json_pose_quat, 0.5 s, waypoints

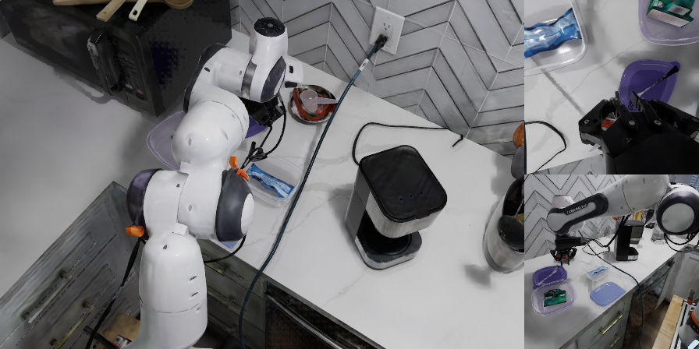R 701 171 61, 5 7 -100, 34 94 8, 34. Camera -156 -248 1237, 49 24 -84, 44 -90 0
{"arm": {"position": [0.701, 0.171, 0.061], "rotation": [0.016, 0.176, 0.984, 0.039], "gripper": 0.034}}

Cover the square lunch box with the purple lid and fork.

{"arm": {"position": [0.708, 0.174, 0.052], "rotation": [0.008, 0.193, 0.980, 0.043], "gripper": 0.033}}
